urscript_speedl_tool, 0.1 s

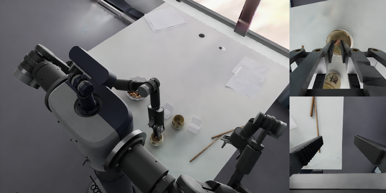R 428 1118 431, -4 100 -2, 72 1 -69, 75. L 69 1176 548, 7 93 -37, -75 30 59, 17. Camera 1240, 0 82 57, 100 0 0

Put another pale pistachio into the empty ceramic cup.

speedl(in_tool([0.000, 0.000, 0.000, 0.00, 0.00, 0.00]), a=5) # right
rq_move(0) # right
speedl(in_tool([0.001, -0.001, 0.007, 0.00, 0.00, 0.00]), a=5) # left
rq_move(211) # left
